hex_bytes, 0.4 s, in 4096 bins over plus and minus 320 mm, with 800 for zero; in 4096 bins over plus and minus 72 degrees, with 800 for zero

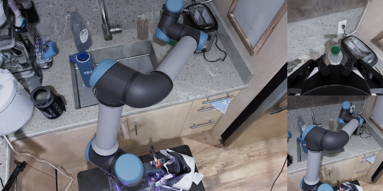R 175 822 974, 16 71 68, 97 0 -23, 68. Camera 1251, 0 87 49, 100 0 0

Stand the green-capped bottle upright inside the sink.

816800881800800800344
